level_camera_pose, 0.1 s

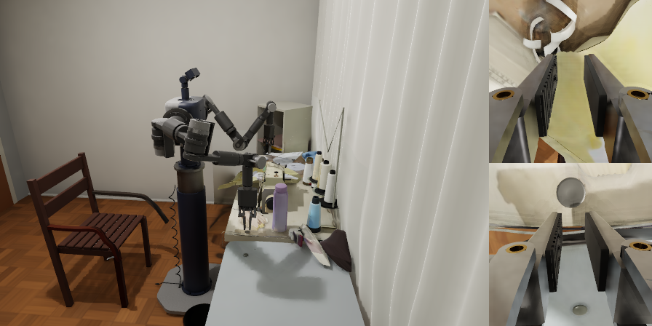R 14 806 1326, 0 100 -7, 99 -1 -11, 17. L 169 711 2192, -3 100 4, 58 5 -81, 21. Camera 849, 0 34 94, 100 0 0
R503701582500600493599499489017 L542678798497600504558505419021

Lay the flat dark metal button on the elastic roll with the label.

R503702582500600493599499489036 L542678798497600504558505418022
